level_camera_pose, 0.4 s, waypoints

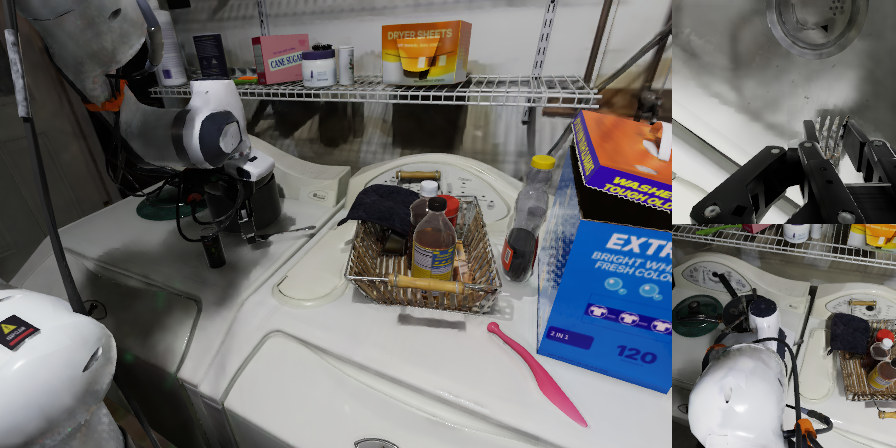R -223 424 689, 0 100 8, -30 -8 95, 23. Camera 463, -3 51 86, 100 6 0
R444606422500600508470492595023

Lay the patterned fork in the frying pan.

R445602419498600506470493595000
